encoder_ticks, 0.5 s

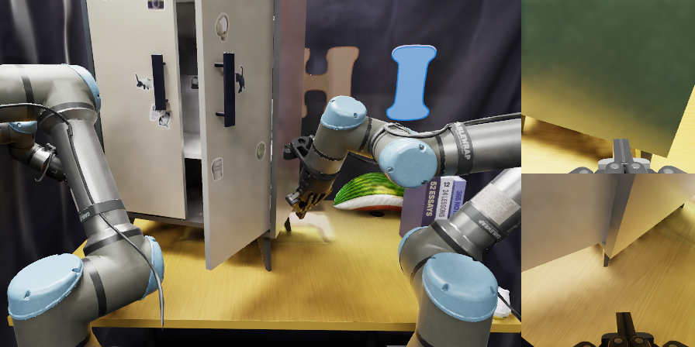R joints -7 -51 -139 -64 65 44, 281 -113 232, 47 19 -86, 54 -83 11, 0. L joints -46 -126 -73 -118 50 149, 597 515 187, 4 -87 -50, -100 -5 0, 1. Camera -558 -3 582, 96 -1 -28, -1 -100 1
1964,1469,463,1323,2791,2550,0,1528,620,1214,703,2613,3747,1

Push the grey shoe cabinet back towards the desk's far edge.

2220,1323,373,1464,2527,2956,0,1528,620,1214,703,2613,3747,0
